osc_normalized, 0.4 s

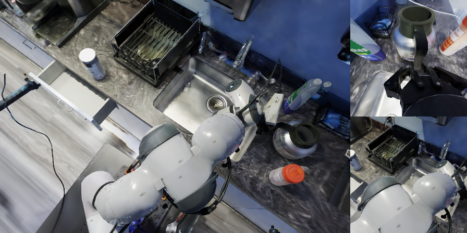R 630 -385 280, 10 -70 -71, -99 -14 0, 33. Camera 146 -168 1240, 30 19 -93, 52 -85 0

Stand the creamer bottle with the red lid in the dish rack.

[-0.049, 0.233, 0.263, 0.007, -0.002, 0.003, -0.99]
